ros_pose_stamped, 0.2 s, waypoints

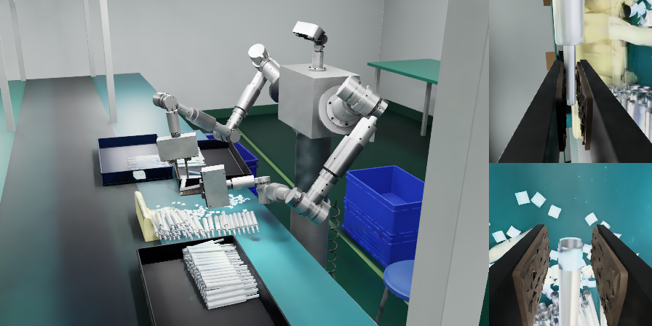R 440 -147 125, -12 4 -99, -95 27 13, 25. L 470 -22 112, 95 -28 -14, -13 4 -99, 6. Camera 853 1677 856, -32 -88 -34, -94 34 0
right_pose: {position: {x: 0.4399, y: -0.1472, z: 0.1255}, orientation: {x: 0.600, y: -0.797, z: -0.054, w: 0.036}}
right_gripper: {position: 0.0245}
left_pose: {position: {x: 0.4698, y: -0.0219, z: 0.1123}, orientation: {x: -0.452, y: 0.604, z: -0.524, w: 0.395}}
left_gripper: {position: 0.0058}

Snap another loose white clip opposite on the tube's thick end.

right_gripper: {position: 0.0240}
left_pose: {position: {x: 0.4698, y: -0.0219, z: 0.1121}, orientation: {x: -0.451, y: 0.605, z: -0.523, w: 0.396}}
left_gripper: {position: 0.0028}
